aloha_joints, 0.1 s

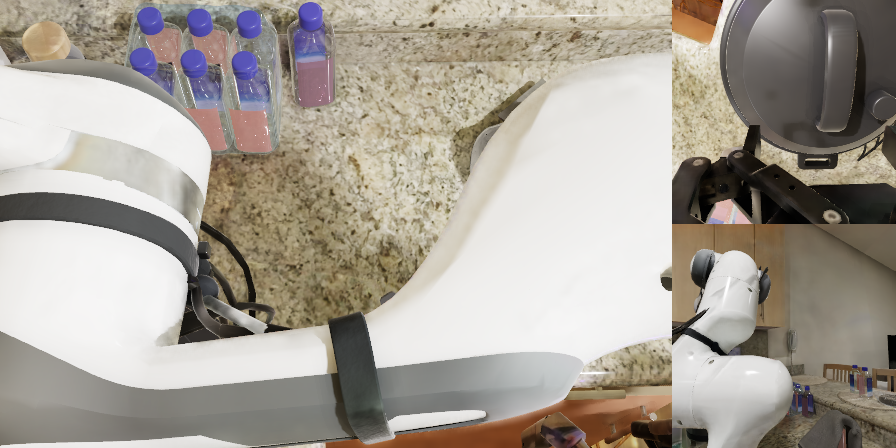R joints 46 23 33 -82 -13 102 61, 637 -203 369, 0 1 -100, 95 33 0, 89. Camera 452 -14 967, -3 -42 -91, -100 7 0
[0.804, 0.393, 0.579, -1.433, -0.226, 1.774, 1.070, 1.00]

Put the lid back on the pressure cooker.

[0.790, 0.373, 0.578, -1.459, -0.221, 1.780, 1.059, 1.00]
